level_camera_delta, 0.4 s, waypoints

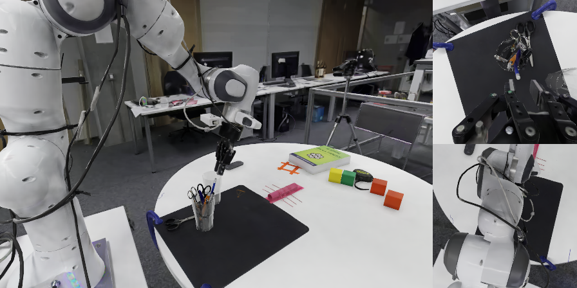R -4 378 722, -31 93 -21, -26 12 96, 30. Camera 579, -1 37 93, 100 3 0

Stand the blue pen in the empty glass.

R482542487500500502501
